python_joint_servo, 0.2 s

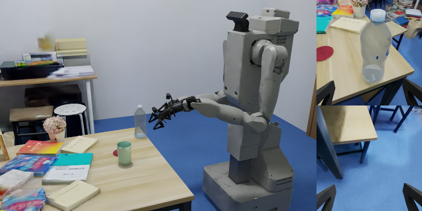R joints 7 -10 1 97 0 -41 -1, 585 -290 -46, 76 -10 -64, 2 -98 18, 89. L joints 6 3 -18 -105 5 39 1, 650 17 163, 88 -34 -34, -35 -94 1, 89. Torso joints -380. Base. Camera 1318 1712 882, -34 -88 -34, -93 36 0
right.servo_j([0.117, -0.168, 0.019, 1.697, 0.005, -0.717, -0.020])
right.gripper.move(0.089)
left.servo_j([0.097, 0.052, -0.320, -1.836, 0.083, 0.688, 0.019])
left.gripper.move(0.089)
torso.move(-0.380)
base.move(0.000, 0.000, 0.000)

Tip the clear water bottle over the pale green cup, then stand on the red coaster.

base.move(0.007, -0.007, 0.000)
